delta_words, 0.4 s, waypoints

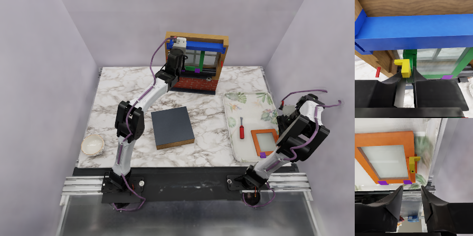R 550 865 383, 2 100 1, 100 -2 3, 37. L 11 689 751, 14 21 97, 99 0 -14, 12. Camera 949, 0 87 50, 100 0 0

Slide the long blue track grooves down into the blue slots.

R right 0 close 1 L left 3 up 8 near 1 ccw 1 close 12
